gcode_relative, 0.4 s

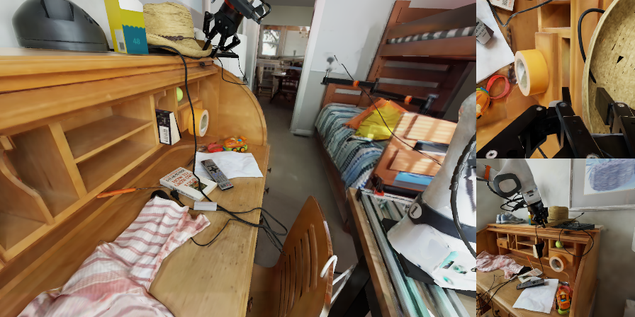R 685 -236 440, 54 6 -84, 83 6 55, 33. Camera 362 442 443, 24 -84 -48, -95 -31 7

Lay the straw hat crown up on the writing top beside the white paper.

G91 G1 X0.5 Y0.1 Z0.3 A0.1 B0.1 C0.1 S0.5
